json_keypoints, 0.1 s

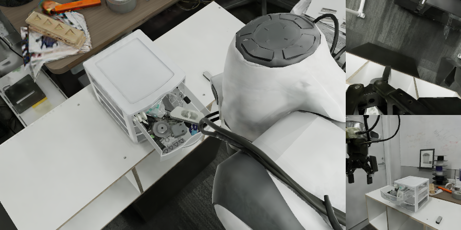R 359 -69 246, -10 -8 -99, -37 93 -4, 89. Camera 315 141 786, 35 -30 -89, -65 -76 0
{"arm": {"points": [371.6, -59.3, 364.6, 379.5, -119.3, 247.6, 339.1, -18.4, 243.7]}}

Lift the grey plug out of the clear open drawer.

{"arm": {"points": [421.3, -59.3, 356.1, 444.6, -112.4, 237.8, 381.1, -24.2, 235.6]}}
